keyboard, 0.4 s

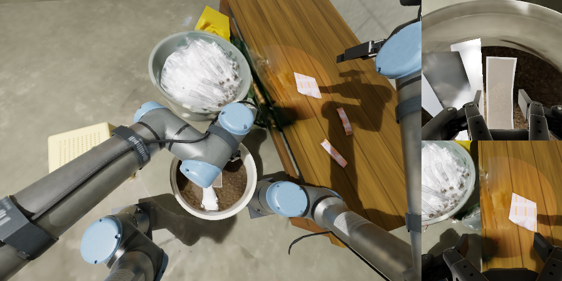R 460 331 398, -9 86 50, 98 -1 20, 88. L 73 599 129, -2 100 -9, 100 1 -7, 52. Camera 972, 7 94 33, 100 -8 0

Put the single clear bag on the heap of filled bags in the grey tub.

L> d1 f18 s1 k1 j1
